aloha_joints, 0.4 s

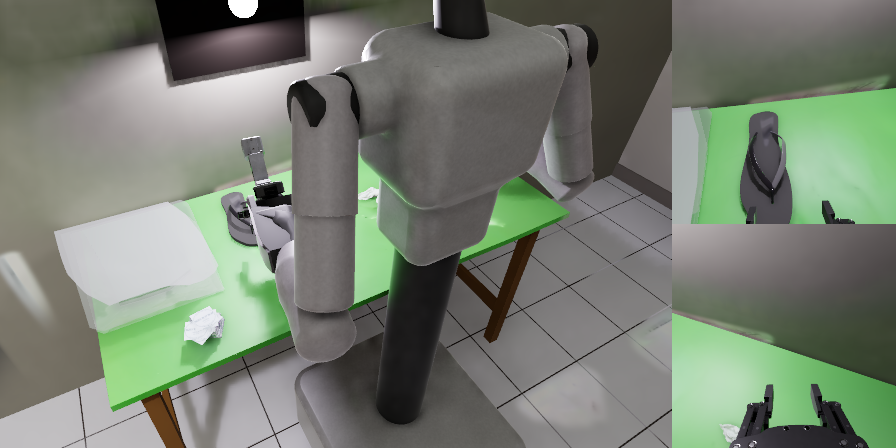R joints -10 23 4 -122 13 55 16, 467 -216 243, 78 25 -58, 33 -94 3, 39. L joints 32 16 4 -120 -16 37 4, 369 217 116, 75 -11 -65, -12 -99 2, 70. Camera -504 473 837, 67 -36 -65, -47 -88 1
[0.552, 0.280, 0.078, -2.098, -0.273, 0.637, 0.077, 1.00, -0.166, 0.407, 0.064, -2.130, 0.225, 0.955, 0.279, 0.55]

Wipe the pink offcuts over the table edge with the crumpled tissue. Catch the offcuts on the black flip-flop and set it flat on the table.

[0.400, 0.238, 0.076, -2.084, -0.300, 0.888, 0.124, 1.00, -0.153, 0.661, 0.013, -1.969, 0.250, 0.751, 0.548, 0.52]
